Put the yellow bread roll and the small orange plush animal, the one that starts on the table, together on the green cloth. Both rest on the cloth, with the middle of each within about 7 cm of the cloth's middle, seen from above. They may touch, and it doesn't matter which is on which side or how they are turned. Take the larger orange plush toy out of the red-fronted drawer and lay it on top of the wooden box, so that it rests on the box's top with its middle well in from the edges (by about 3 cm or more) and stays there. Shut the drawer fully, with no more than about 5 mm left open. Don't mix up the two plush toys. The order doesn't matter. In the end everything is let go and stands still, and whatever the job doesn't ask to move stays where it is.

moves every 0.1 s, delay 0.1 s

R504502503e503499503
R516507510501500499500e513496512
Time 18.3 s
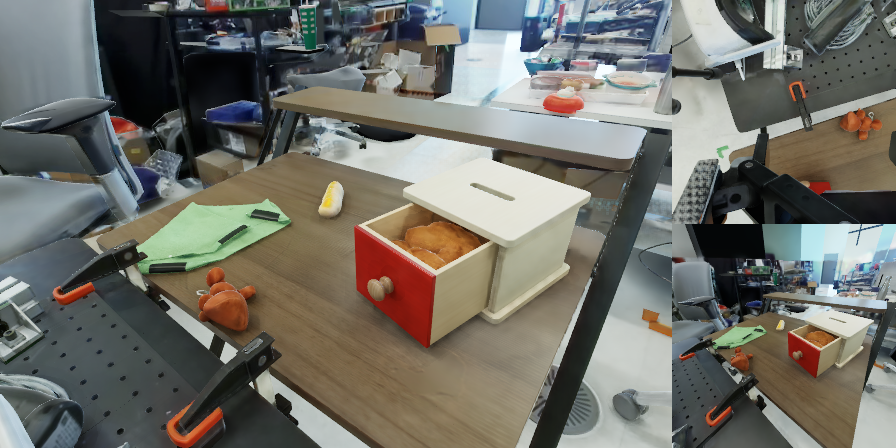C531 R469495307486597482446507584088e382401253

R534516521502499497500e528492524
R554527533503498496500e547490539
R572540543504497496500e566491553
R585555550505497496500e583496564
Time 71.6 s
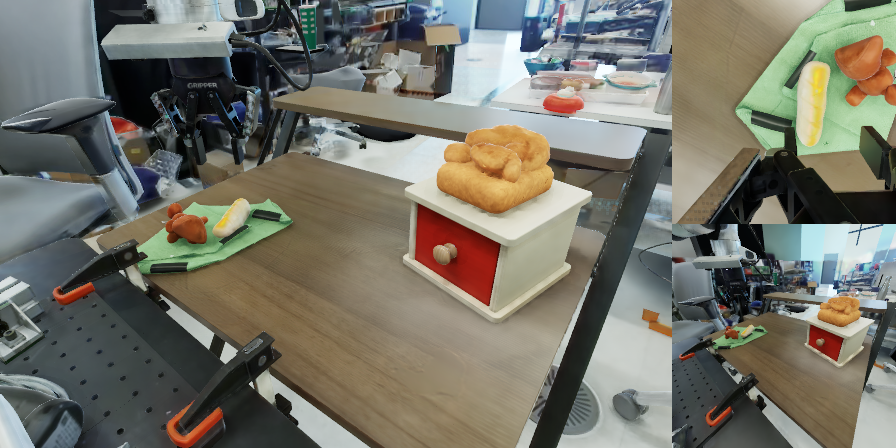C531 R456554384499600499400500508052e425411301

hold
hold
hold
hold
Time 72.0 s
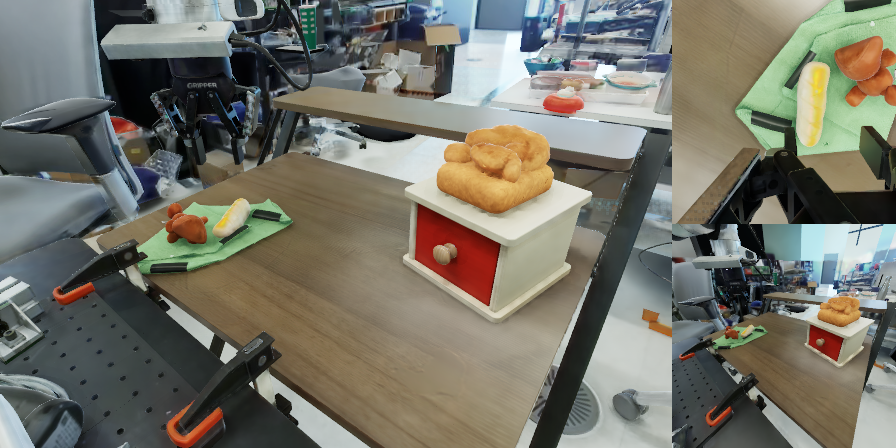C531 R456554384499600499400500508052e425411301

hold
hold
hold
hold
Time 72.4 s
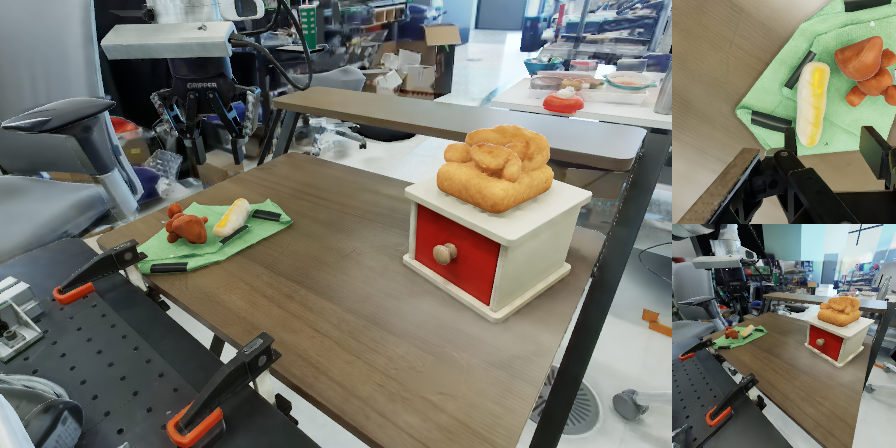C531 R456554384499600499400500508052e425411301

done
